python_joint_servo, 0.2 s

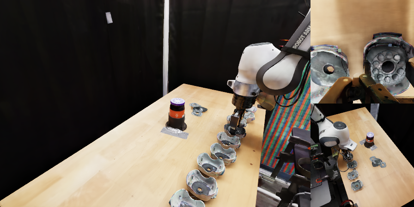R joints 10 12 -8 -152 7 164 -4, 417 8 43, -1 0 -100, 2 100 0, 53. Camera 338 646 442, 57 -68 -46, -77 -64 0
arm.servo_j([0.174, 0.201, -0.133, -2.655, 0.126, 2.866, -0.062])
arm.gripper.move(0.053)

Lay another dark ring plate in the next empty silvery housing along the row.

arm.servo_j([0.173, 0.202, -0.132, -2.654, 0.126, 2.866, -0.063])
arm.gripper.move(0.042)
